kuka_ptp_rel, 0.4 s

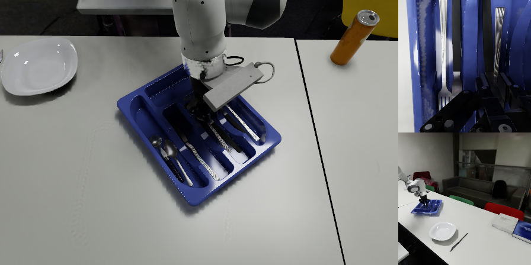R joints 40 37 -25 -117 46 154 120, 600 145 41, 14 11 -98, 64 -77 0, 19. Camera 937 108 610, -45 1 -89, 1 100 1

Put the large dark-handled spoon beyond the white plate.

PTP_REL {A1 0.07, A2 -0.10, A3 -0.09, A4 -0.10, A5 0.01, A6 -0.01, A7 -0.02}
GRIP(19.1)
